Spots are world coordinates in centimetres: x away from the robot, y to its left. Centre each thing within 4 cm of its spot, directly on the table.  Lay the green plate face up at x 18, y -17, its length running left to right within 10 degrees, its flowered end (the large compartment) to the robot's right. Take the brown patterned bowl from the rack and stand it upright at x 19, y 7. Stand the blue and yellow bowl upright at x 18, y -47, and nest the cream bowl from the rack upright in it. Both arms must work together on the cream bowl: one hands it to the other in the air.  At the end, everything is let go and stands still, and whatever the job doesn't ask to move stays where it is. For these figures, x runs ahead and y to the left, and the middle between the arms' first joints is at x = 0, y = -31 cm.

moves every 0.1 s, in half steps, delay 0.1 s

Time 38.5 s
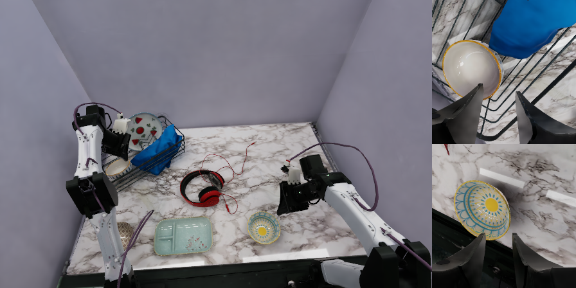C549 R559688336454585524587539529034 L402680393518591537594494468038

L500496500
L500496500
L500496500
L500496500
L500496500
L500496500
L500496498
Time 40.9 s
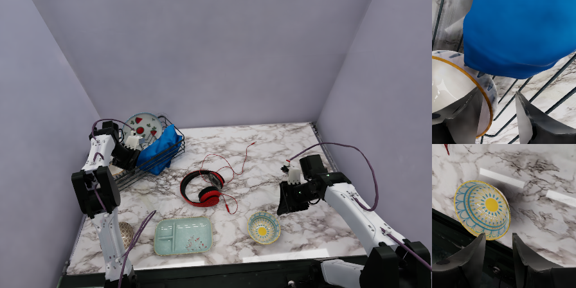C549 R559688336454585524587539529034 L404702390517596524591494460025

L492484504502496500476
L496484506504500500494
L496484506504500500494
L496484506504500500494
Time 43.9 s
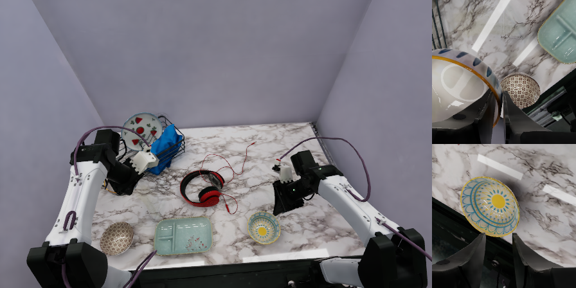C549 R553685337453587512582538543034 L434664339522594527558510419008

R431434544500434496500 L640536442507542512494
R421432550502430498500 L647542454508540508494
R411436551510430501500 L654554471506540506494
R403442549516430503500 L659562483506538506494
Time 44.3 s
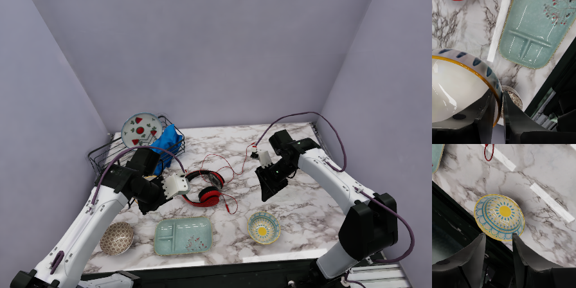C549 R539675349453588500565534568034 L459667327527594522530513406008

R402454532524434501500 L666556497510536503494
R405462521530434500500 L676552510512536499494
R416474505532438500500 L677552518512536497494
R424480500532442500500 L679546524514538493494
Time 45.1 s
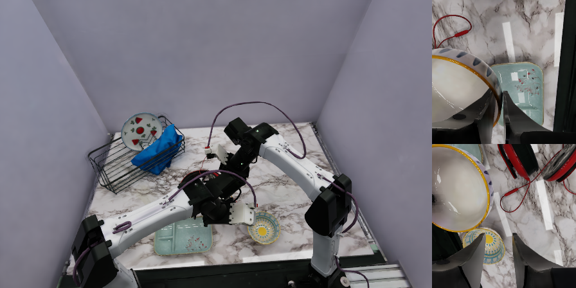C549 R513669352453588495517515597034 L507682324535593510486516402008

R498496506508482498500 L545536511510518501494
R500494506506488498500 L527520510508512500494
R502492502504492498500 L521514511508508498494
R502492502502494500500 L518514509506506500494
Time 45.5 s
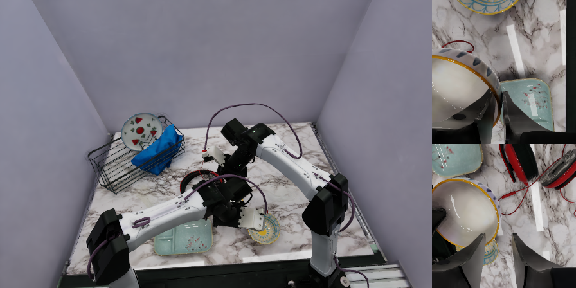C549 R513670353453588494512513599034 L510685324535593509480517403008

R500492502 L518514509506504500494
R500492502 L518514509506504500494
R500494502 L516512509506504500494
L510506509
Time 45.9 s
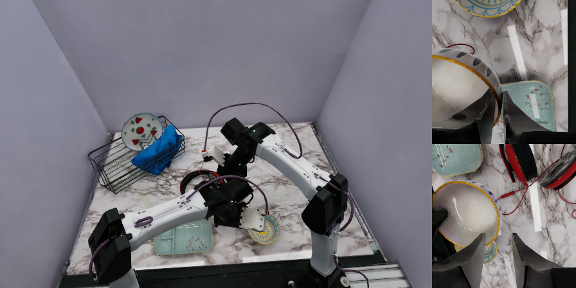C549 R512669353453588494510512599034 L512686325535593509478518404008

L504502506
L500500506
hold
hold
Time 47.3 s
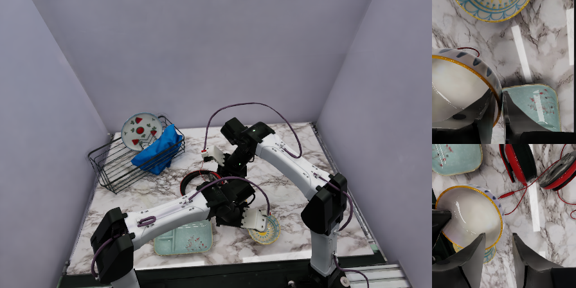C549 R512674353453588495509511599034 L513686326536593511478520405008

R490530501519504511500
R496522494516504509500
R501520488510504505500
R502510492508504502500
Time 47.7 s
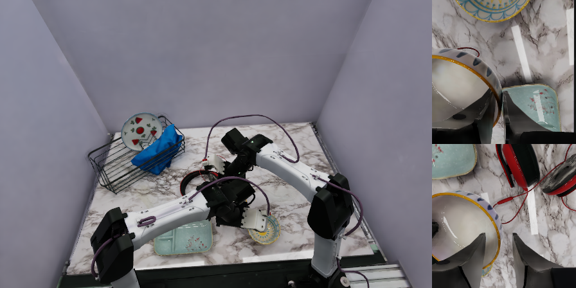C549 R512681352452588496509509599034 L513686326536593511478520405008

R500500496508504502500
R498490502508502502500
R496486502508500502500
R498486500506500500466
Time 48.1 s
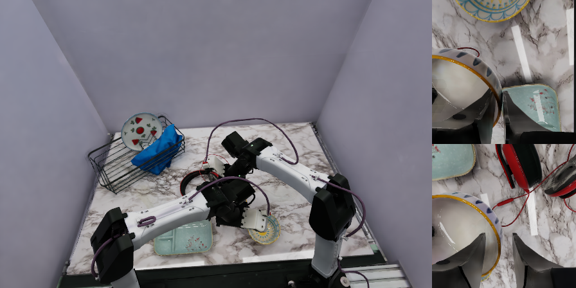C549 R512682352451587497509509599034 L513686326536593511478520405008

R498486500506500500466
R498486500506502500480
R498486498504502502494
R498486498504502502494
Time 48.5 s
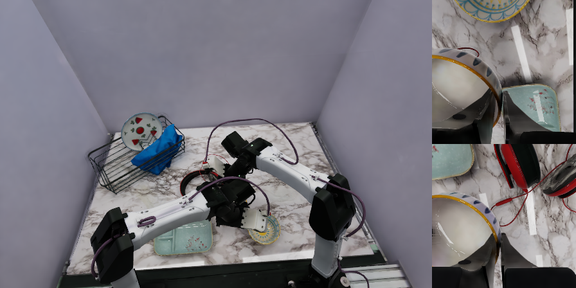C549 R512682352452588497509508599007 L513686326536593511478520405008

R498486498504500502494
R498486498 L498500500498500500528
R498486498 L498500500498500500528
R498486498 L498500498498500500524
R500486500
R500486500
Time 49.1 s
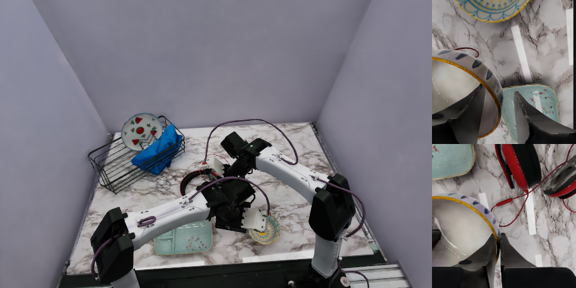C549 R512682352452588498508507599006 L513686326536593511478520405035

R500488500
R500492500
L489488489496500506500
L477476481493500510500
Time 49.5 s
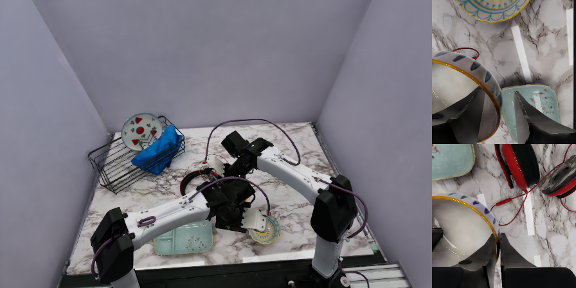C549 R512680352451587499509506599006 L512686325535593511478519404035

L479454479493500510500
L487438483496498504500
R522500493 L489426477500498498500
R545500487502496500495 L488424469502498496500
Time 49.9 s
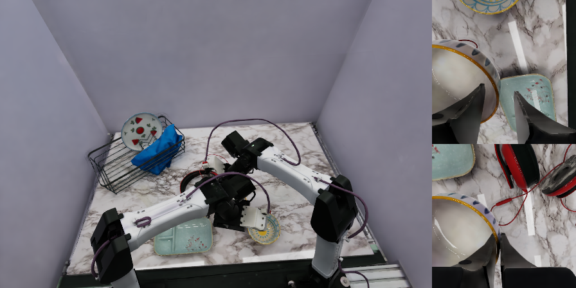C549 R512680352451587499509506599006 L511679325533594510477518404035

R588504471 L469436446
R620512461502494498495 L454438431504498494500
R640528464502496498495 L448454435504498494500
R640542466504496500495 L445476441
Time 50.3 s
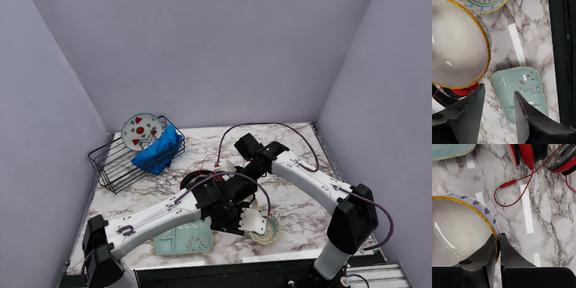C549 R527678347452587503511502599006 L508670316537592510476520405035

R610562462496494498495 L462498468
R580576461490492497495 L477510485500494506500
R536562474490490499495 L486512495500494506500
R511546485490490501495 L488510499500494504500
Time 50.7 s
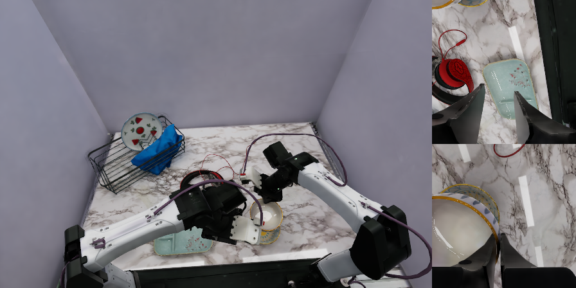C549 R544685342454589504513503599006 L504668312538592510476520405035

R498526494494492504495 L490510497500496504500
R496518498496494504495 L490510497
R498520494494494504495 L492508500
R500520492492494504495 L494502500
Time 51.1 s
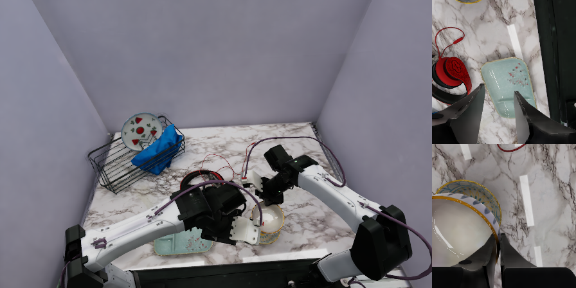C549 R544686342454589504511502599006 L503670312536593510477519404035

R500520492492496502495
R500518492492496500495 L500496500
R500514494494498500495 L500496500
R500512496
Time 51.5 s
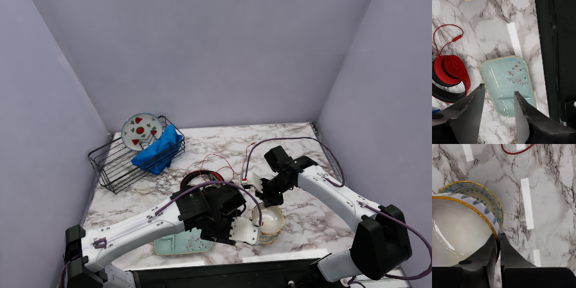C549 R543687341452588501508504600006 L503670312535593510478519404035

R502508498
hold
hold
hold
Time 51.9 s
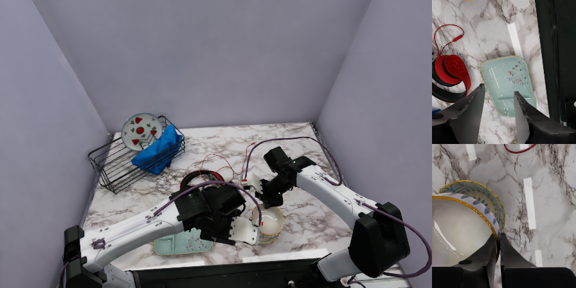C549 R543688341453588499508505600006 L503669312536593511478519404035

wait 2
R494522498494502498495
R488546495490502495495
R486562491486502495495
R489564487486502493495
R491550481490502495495
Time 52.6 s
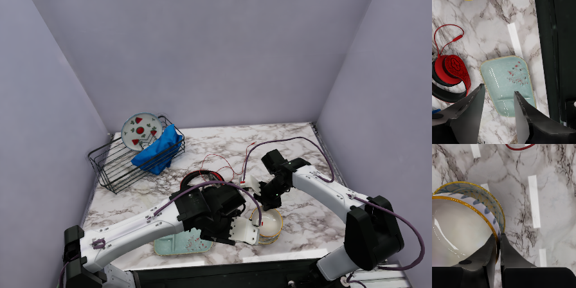C549 R543696340455589494509511599006 L503669312536593511478519404035

R493536480492502496495
R497522484494502498495
R497512488
R498500498500502500495
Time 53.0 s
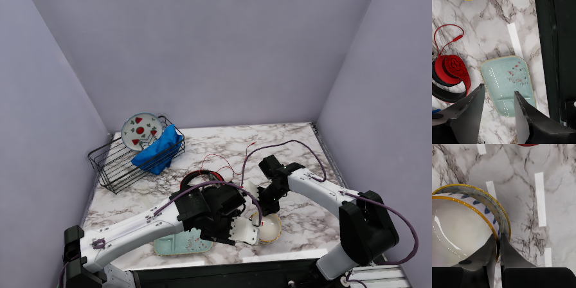C549 R543700339456589492509513599006 L503669312536593511478519404035

R500492502504500500495
R503496488498500498514
R505498476490502495513
R505470476490502495511
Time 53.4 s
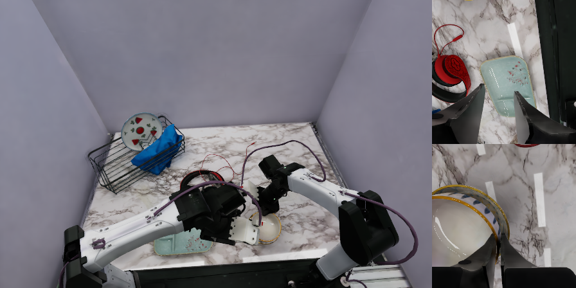C549 R543700339455589492509513599018 L503669312536593511478519404035

R505444478492502496500
R505416486496502496525
R503398488500502498525
R502404496504500500520
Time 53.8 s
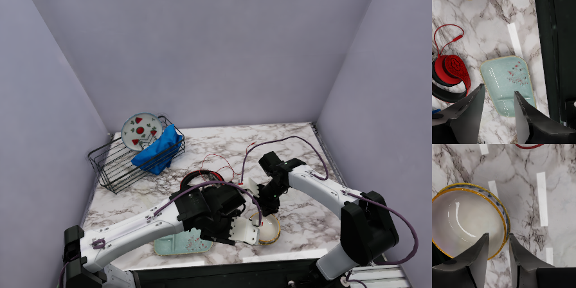C549 R542691339455589492509514599043 L503669312536593511478519404035

R502416502508500500500
R504446498
R504470494
R507482490
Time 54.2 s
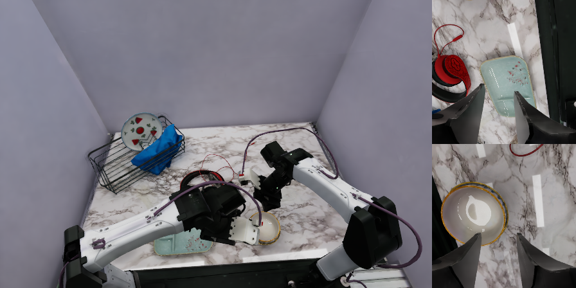C549 R542684340454589493509513599045 L503669312536593511478519404035

R506484492
R504484496
R504484496
R502484498
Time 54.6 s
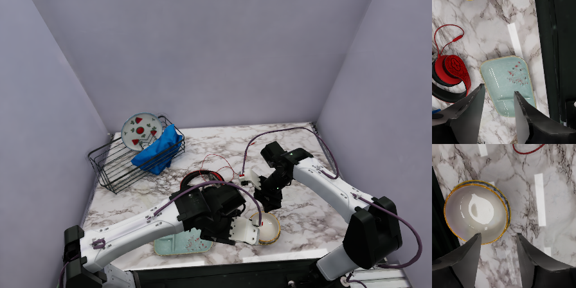C549 R543683339455589492509513599045 L503669312536593511478520404035

R502486500
R502492502
hold
R502504500
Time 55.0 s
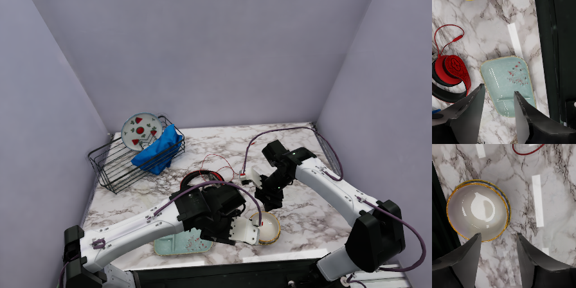C549 R543681339454589494509512599045 L503669312536593511478520404035

R502506500
R502504502
R502504502
R500504502
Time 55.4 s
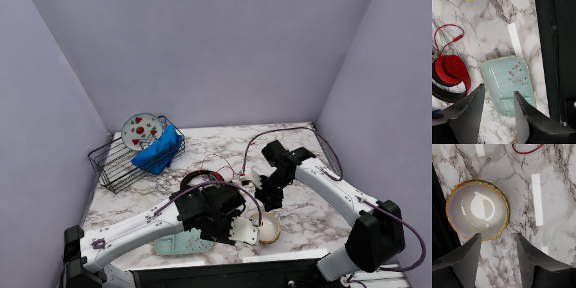C549 R543682339455589494509511599045 L503669312536593511478520404035

hold
hold
hold
hold
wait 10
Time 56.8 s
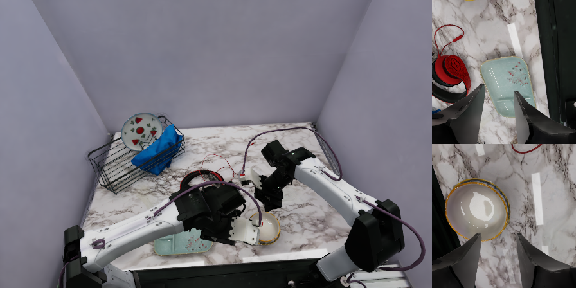C549 R543682339455589494509511599045 L503669312536593511478519404035

done
